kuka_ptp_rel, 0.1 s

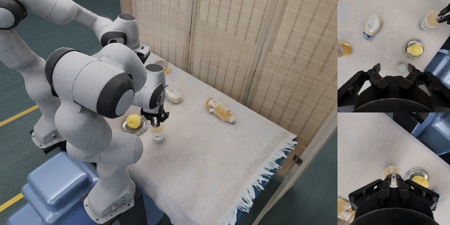R joints 40 -20 -26 -168 -14 147 127, 311 -149 129, -3 1 -100, -57 82 2, 15. L joints -18 -14 -3 -148 -2 133 -4, 393 99 214, -1 -1 -100, -87 -50 1, 85. Camera -188 -752 1057, 47 48 -74, 72 -70 0

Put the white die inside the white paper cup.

R: PTP_REL {A1 -0.10, A2 -0.07, A3 0.02, A4 -0.05, A5 0.15, A6 0.08, A7 -0.19}
R: GRIP(12.9)
L: PTP_REL {A1 0.17, A2 -0.09, A3 -0.17, A4 -0.09, A5 -0.08, A6 0.07, A7 -0.06}
L: GRIP(85.0)
